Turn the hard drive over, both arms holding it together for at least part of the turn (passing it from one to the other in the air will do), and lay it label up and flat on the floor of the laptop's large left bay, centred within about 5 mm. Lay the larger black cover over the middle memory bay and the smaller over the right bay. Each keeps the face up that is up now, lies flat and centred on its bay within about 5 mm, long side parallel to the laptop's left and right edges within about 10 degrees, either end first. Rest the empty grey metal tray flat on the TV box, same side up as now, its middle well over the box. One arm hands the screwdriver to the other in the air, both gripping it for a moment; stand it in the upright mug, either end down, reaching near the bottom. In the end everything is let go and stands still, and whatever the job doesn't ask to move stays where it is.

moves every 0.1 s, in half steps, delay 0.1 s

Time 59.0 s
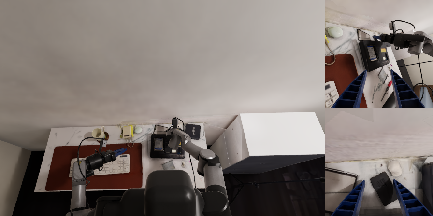C563 R520839374499584555600501501056e557744292 L436790321580537547554422470046e398754226

R507494497496494499500
R507496495496494499500
R507494497498494500500
R506494499498494500500
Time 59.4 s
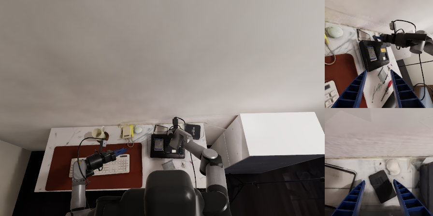C563 R521838373497585553600501506056e559743293 L436790321580537547554422470046e398754226

R507496497
R504498499
hold
Re501492506
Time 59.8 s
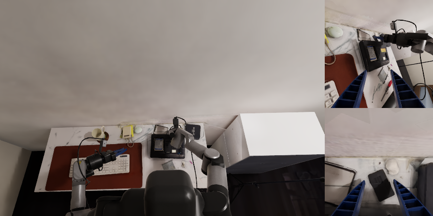C563 R521838372496585552600501507056e561742293 L436790321580537547554422470046e398754226

Re501492506
R501494506
R499496504
hold
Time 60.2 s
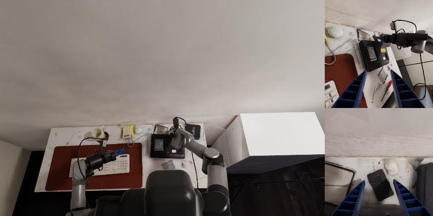C563 R521838372496585552600500507056e561742294 L436790321580537547554422470046e398754226

hold
hold
hold
hold
